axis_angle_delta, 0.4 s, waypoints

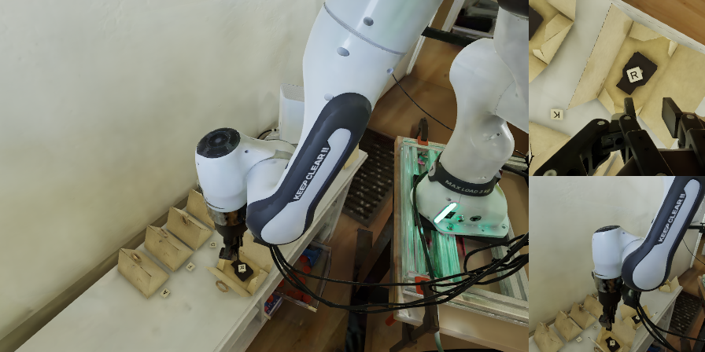R 462 265 117, 0 0 -100, -9 100 0, 32. Camera 298 571 764, 19 -64 -75, -96 -29 0

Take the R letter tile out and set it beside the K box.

position: -0.8 -0.2 -7.7; rotation: 0.02 0.00 1.00 19.3; gripper: 3.2
